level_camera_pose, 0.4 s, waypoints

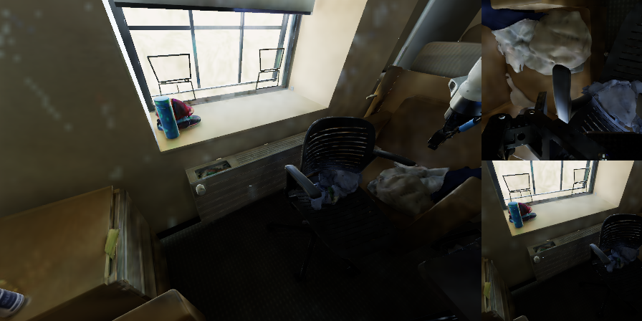R 712 309 485, 46 85 25, -78 52 -35, 89. Camera 783, 1 65 76, 100 -1 0
R678577371546585525422552465089

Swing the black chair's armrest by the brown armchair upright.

R689616394566560545466578447089
